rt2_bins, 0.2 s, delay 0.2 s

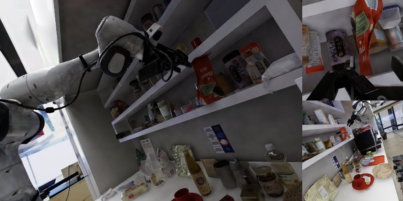R 645 -288 673, 83 9 -55, 5 97 24, 61. Camera 162 -677 542, 56 82 12, 77 -46 -43

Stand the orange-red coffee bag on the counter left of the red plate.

0 144 129 123 128 128 128 77
